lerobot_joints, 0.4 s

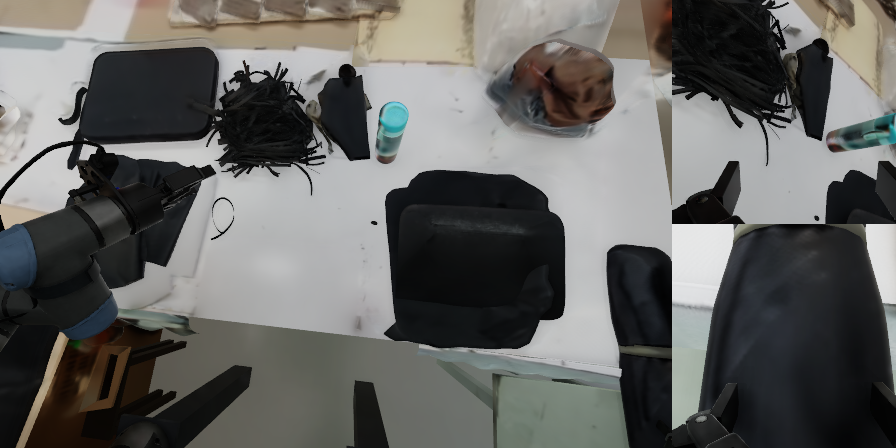R joints -160 -131 -84 -46 122 -75, 251 -993 52, 54 5 -84, 10 -99 0, 87. L joints -84 -96 -110 -20 63 -35, 660 123 316, 66 -38 -64, 23 -72 66, 88. Camera 467 -195 870, 22 7 -97, 11 -99 -4
{"right_j1.pos": -160.3, "right_j2.pos": -131.3, "right_j3.pos": -84.3, "right_j4.pos": -46.0, "right_j5.pos": 121.7, "right_j6.pos": -74.7, "right_grip.pos": 99, "left_j1.pos": -83.5, "left_j2.pos": -96.5, "left_j3.pos": -109.6, "left_j4.pos": -20.2, "left_j5.pos": 63.2, "left_j6.pos": -35.2, "left_grip.pos": 100}

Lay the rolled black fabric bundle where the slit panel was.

{"right_j1.pos": -160.9, "right_j2.pos": -131.2, "right_j3.pos": -84.5, "right_j4.pos": -46.3, "right_j5.pos": 121.8, "right_j6.pos": -75.5, "right_grip.pos": 100, "left_j1.pos": -83.5, "left_j2.pos": -96.5, "left_j3.pos": -109.6, "left_j4.pos": -20.2, "left_j5.pos": 63.2, "left_j6.pos": -35.2, "left_grip.pos": 100}
